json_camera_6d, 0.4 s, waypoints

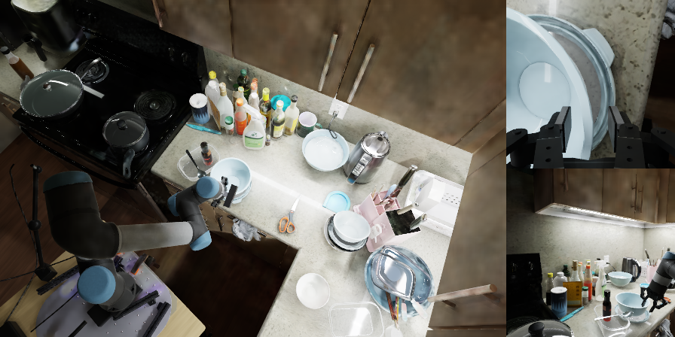R -132 108 1417, 11 15 98, -36 93 -11, 32. Camera 1392, 1 -45 -89
{"arm": {"position": [-0.132, 0.108, 1.417], "rotation": [0.927, 0.342, -0.154, -0.360, 0.927, -0.107], "gripper": 0.032}}

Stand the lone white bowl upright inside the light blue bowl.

{"arm": {"position": [-0.132, 0.107, 1.366], "rotation": [0.923, 0.350, -0.159, -0.368, 0.924, -0.104], "gripper": 0.032}}
